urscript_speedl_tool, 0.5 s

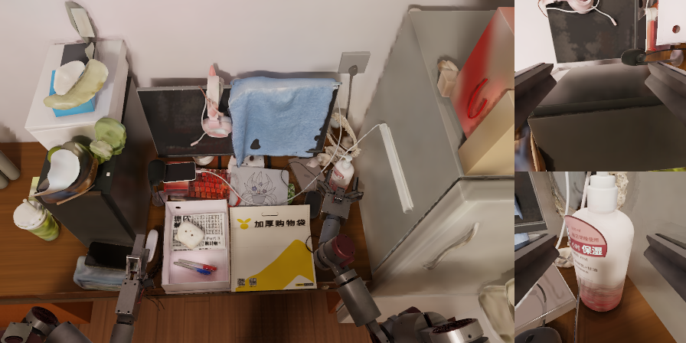R 308 1210 677, 30 26 92, 95 -1 -31, 79. L -290 1062 385, 7 5 100, -8 100 -5, 82. Camera 1322, 1 87 49, 100 -1 0

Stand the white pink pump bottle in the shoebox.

speedl(in_tool([0.001, 0.000, 0.031, 0.00, 0.00, 0.00]), a=5) # right
rq_move(19) # right
speedl(in_tool([0.000, 0.000, 0.000, 0.00, 0.00, 0.00]), a=5) # left
rq_move(0) # left
